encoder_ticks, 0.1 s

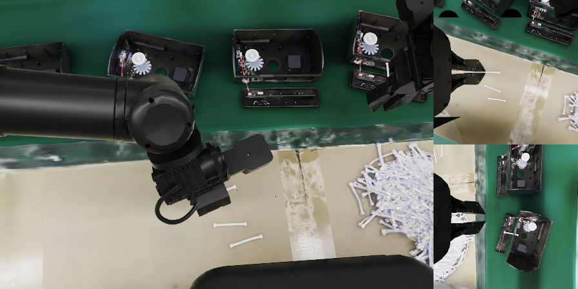R joints -96 -69 108 -103 -154 49 -60, 391 -315 88, 1 -1 -100, -1 -100 1, 20. L joints -95 31 -109 -122 137 63 53, 231 56 61, 0 1 -100, -95 -32 0, 4. Camera 149 43 778, 25 -2 -97, -8 -100 0
961,1268,3277,881,300,2600,1360,20,969,2395,810,662,3607,2762,2651,4

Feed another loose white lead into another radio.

961,1273,3275,830,320,2619,1369,21,958,2425,810,673,3620,2758,2650,0
